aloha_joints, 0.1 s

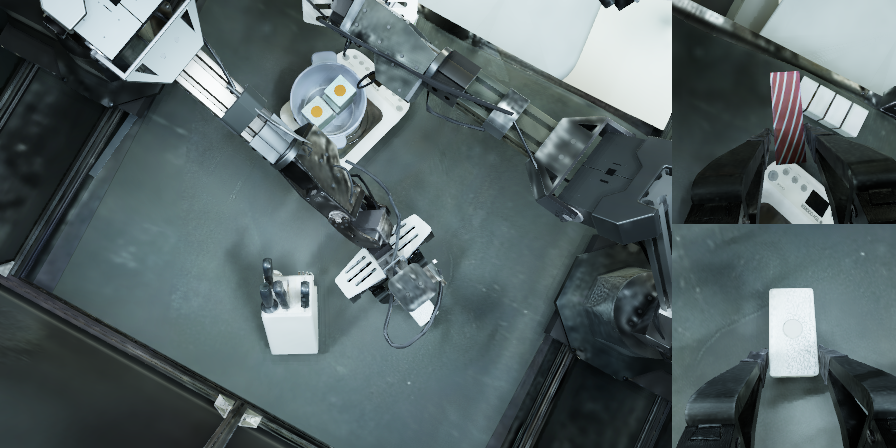R joints -10 35 -4 -31 16 41, 135 142 54, 25 66 -71, 92 -39 -3, 36. L joints -10 46 -40 -32 64 59, -211 -128 116, -54 -25 -80, -47 88 4, 23. Camera 152 27 778, -8 -4 -100, -47 88 0
[-0.170, 0.795, -0.696, -0.560, 1.120, 1.025, 0.37, -0.182, 0.605, -0.064, -0.544, 0.285, 0.713, 0.58]

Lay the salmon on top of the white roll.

[-0.197, 0.843, -0.774, -0.560, 1.141, 1.036, 0.00, -0.198, 0.622, -0.105, -0.632, 0.288, 0.779, 0.00]
